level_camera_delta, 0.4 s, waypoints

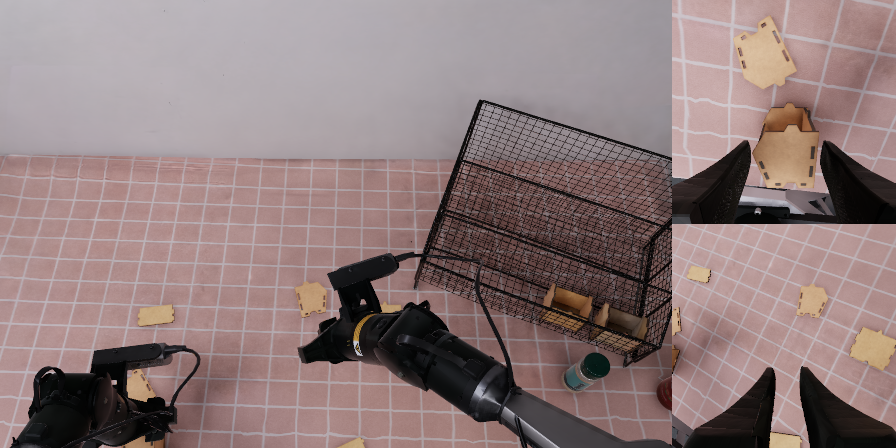R 0 782 249, -36 88 30, 88 22 41, 20. L -275 872 139, 0 100 0, 99 0 12, 56. Camera 939, 0 88 47, 100 -1 0

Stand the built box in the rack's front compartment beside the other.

R500500500500500500501 L499488498500500500484
